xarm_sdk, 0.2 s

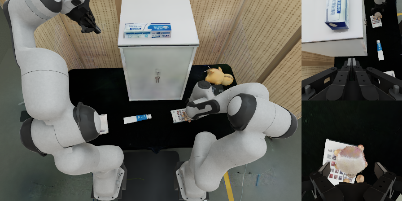R 374 -276 78, -1 2 -100, -92 -40 0, 85. L 493 245 655, 23 -42 -88, -97 -3 -24, 1. Camera -194 2 1182, 52 0 -86, 1 -100 1
right.set_servo_cartesian([374.0, -275.6, 78.1, -179.9, 1.3, -66.5])
right.set_gripper_position(848)
left.set_servo_cartesian([492.5, 245.3, 654.7, -165.0, -24.3, -94.5])
left.set_gripper_position(14)

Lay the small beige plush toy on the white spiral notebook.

right.set_servo_cartesian([377.5, -278.9, 61.6, -180.1, 0.1, -65.5])
right.set_gripper_position(850)
left.set_gripper_position(0)
